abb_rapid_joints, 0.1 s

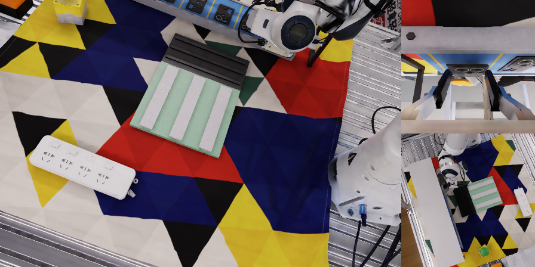R joints -14 21 -30 -145 -123 150 34, 277 -387 53, 0 -74 -67, 100 0 0, 50. Camera 399 423 743, -1 -49 -87, -94 -30 18
MoveAbsJ [-14.5,20.8,-30.1,-145.1,-123.5,150.4,33.9], vmax, fine, tool0;
g_MoveTo 49.5;

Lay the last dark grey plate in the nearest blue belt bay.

MoveAbsJ [-15.1,21.8,-29.6,-144.3,-123.6,150.6,34.1], vmax, fine, tool0;
g_MoveTo 46.0;
